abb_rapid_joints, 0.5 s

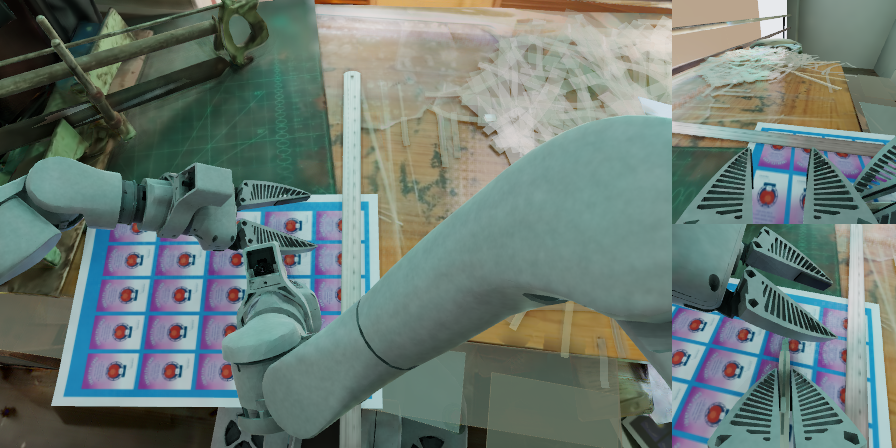R joints 36 2 -137 -123 157 30 -48, 409 90 30, 45 15 -88, 32 -95 0, 14. L joints 45 58 44 -93 -35 9 -50, 511 71 58, 21 -81 -55, -97 -24 -1, 74. Camera 206 -48 802, 38 8 -92, 12 -99 -4
T_ROB_R: MoveAbsJ [36.5,1.8,-136.9,-122.9,157.0,30.4,-48.2], vmax, fine, tool0;
T_ROB_R: g_MoveTo 14.2;
T_ROB_L: MoveAbsJ [45.0,58.4,44.4,-93.0,-34.6,8.6,-49.9], vmax, fine, tool0;
T_ROB_L: g_MoveTo 73.9;

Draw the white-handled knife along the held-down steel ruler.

T_ROB_R: MoveAbsJ [36.6,2.7,-137.9,-122.5,157.2,31.2,-47.4], vmax, fine, tool0;
T_ROB_R: g_MoveTo 0.0;
T_ROB_L: MoveAbsJ [49.0,63.6,41.9,-96.6,-38.1,9.2,-46.5], vmax, fine, tool0;
T_ROB_L: g_MoveTo 64.1;
